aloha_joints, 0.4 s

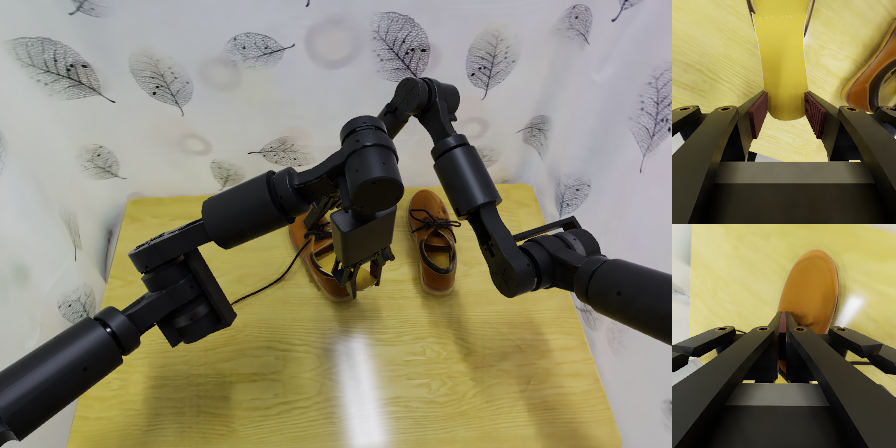R joints -35 98 108 -55 26 97 -7, 525 56 79, -9 49 -87, 47 -75 -47, 0. L joints 7 109 -54 -60 -54 113 -112, 348 -40 131, -7 -4 -100, 45 -89 0, 42. Camera -5 27 892, 54 -2 -84, -5 -100 0
[0.117, 1.903, -0.949, -1.039, -0.943, 1.970, -1.958, 0.49, -0.613, 1.716, 1.890, -0.967, 0.455, 1.700, -0.114, 0.00]

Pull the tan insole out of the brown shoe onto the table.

[-0.005, 1.872, -1.009, -1.012, -1.084, 2.016, -1.992, 0.38, -0.609, 1.716, 1.887, -0.957, 0.450, 1.700, -0.112, 0.00]
